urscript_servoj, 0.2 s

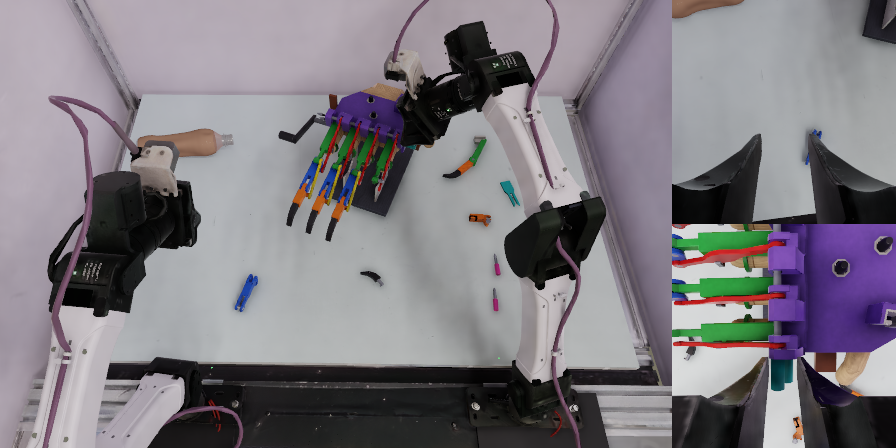R joints 16 123 135 -71 -35 -42, 442 -94 247, 25 66 -70, 93 -36 0, 21. L joints -4 47 63 -49 2 0, 244 283 276, 84 -11 -54, -11 -99 2, 36. Camera -174 18 958, 51 2 -86, 2 -100 -1
servoj([0.2878, 2.1398, 2.3532, -1.2370, -0.6022, -0.7327]) # right
rq_move(192) # right
servoj([-0.0760, 0.8262, 1.1040, -0.8512, 0.0279, 0.0039]) # left
rq_move(148) # left

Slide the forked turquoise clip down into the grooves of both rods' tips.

servoj([0.2864, 2.1368, 2.3440, -1.2623, -0.5929, -0.7318]) # right
rq_move(195) # right
rq_move(149) # left
